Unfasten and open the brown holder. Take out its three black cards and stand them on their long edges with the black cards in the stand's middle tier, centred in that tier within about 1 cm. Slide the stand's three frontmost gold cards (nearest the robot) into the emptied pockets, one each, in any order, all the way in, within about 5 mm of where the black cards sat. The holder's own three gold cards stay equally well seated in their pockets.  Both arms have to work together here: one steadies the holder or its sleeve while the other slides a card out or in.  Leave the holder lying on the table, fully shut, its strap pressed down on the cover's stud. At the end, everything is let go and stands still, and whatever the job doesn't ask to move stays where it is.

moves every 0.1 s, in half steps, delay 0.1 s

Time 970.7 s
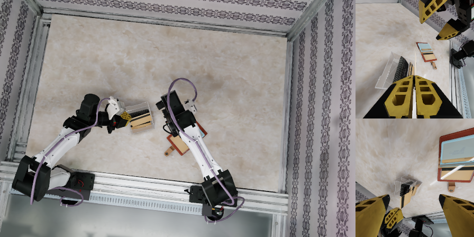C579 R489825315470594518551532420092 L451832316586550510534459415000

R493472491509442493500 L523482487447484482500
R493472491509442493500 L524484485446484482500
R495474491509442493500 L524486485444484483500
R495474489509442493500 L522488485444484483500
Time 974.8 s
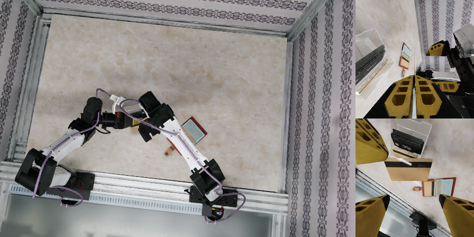C579 R479822302490599493582512555092 L458829311595532502531407480000

R492506501500500502500
R486516504502500504500
R480524504
R482530504502502504500
R488534499
R496532497
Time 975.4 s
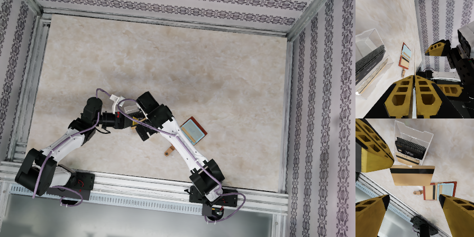C579 R476823303487599496582513556092 L458829311595532502531407480000

R494530497
R494532497498500500500
R493536495
R495536495
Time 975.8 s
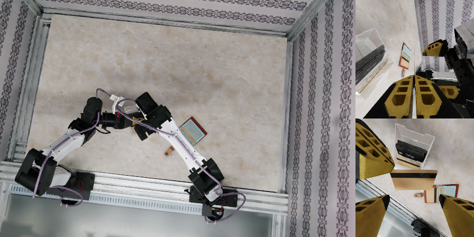C579 R475825304486599498582513555092 L458829311595532502531407480000

R496528497
R499524494
R503522492
R505520491
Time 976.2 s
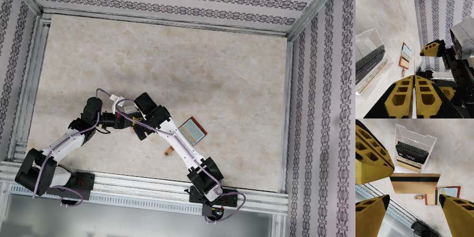C579 R473826305486599498582513555092 L458829311595532502531407480000

R505520489
R505520489
R505518491
R503512494
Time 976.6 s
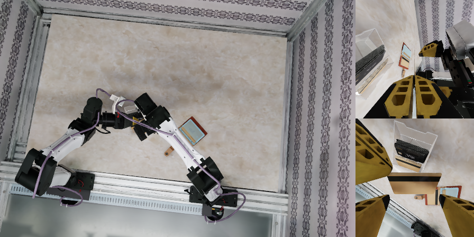C579 R474828304486599497582513555092 L458829311595532502531407480000

R502506498
hold
hold
hold
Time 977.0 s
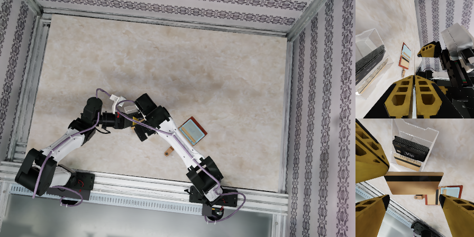C579 R474829304487599496583513555092 L458829311595532502531407480000

R496502500
R490506503
R490510503
R490512503
R493506505
R496502502
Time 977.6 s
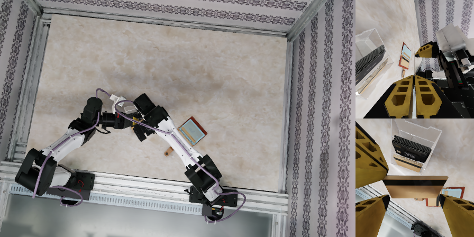C579 R473831304487599496582513555092 L458829311595532502531407480000

hold
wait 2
R498502498
R498504498
hold
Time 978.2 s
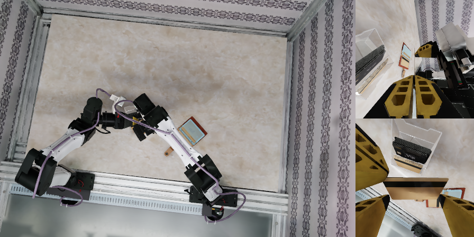C579 R473831304487599496582513555092 L458829311595532502531407480000

hold
hold
hold
R500500500502502500495
R500500500500502500495
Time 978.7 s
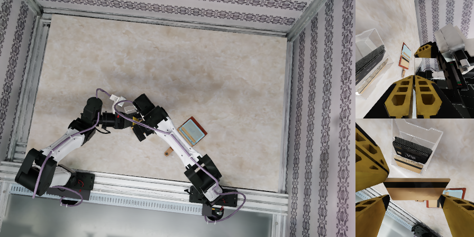C579 R472831304487599496583513555091 L458829311595532502531407480000

R500500500500502500490
R500496502500500502490
R500496500500500502490
R500496500500500502490
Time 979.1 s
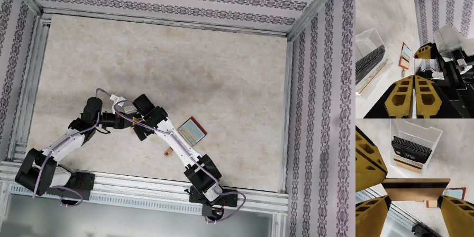C579 R473832304488599497583512554085 L458829311595532502531407480000

R500496500500500502495
R500496500500500502495
R500496500500500502495
R500496500500500502505
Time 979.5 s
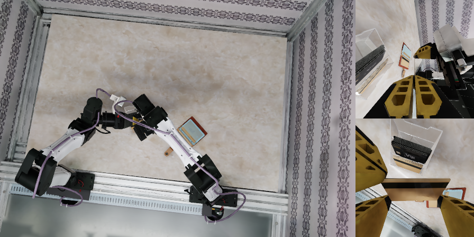C579 R473832304488599497583512554085 L458829311595532502531407480000

hold
hold
L498500500500500500514
L498500500500500500514
L500500500500500500509
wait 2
